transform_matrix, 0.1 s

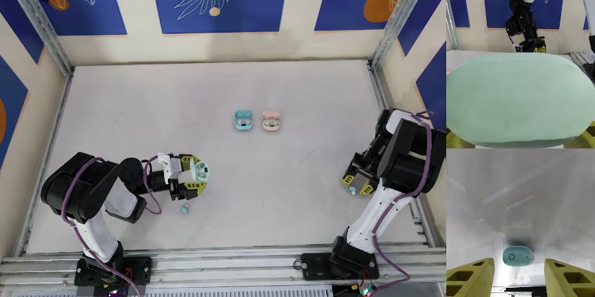R 224 -392 22, -36 30 -89, -57 -82 -5, 38. L 226 63 132, 16 -99 -1, -99 -16 1, 58. Camera -179 -1 959, 51 0 -86, -2 -100 -2
right matrix: 0.744 -0.565 -0.357 0.224 -0.483 -0.823 0.298 -0.392 -0.463 -0.050 -0.885 0.022; gripper: 0.038
left matrix: 0.011 -0.987 0.158 0.226 -0.011 -0.158 -0.987 0.063 1.000 0.009 -0.013 0.132; gripper: 0.058

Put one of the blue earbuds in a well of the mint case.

right matrix: 0.768 -0.543 -0.340 0.230 -0.472 -0.838 0.274 -0.395 -0.434 -0.049 -0.900 0.014; gripper: 0.037
left matrix: 0.010 -0.987 0.158 0.226 -0.011 -0.158 -0.987 0.063 1.000 0.008 -0.012 0.132; gripper: 0.049
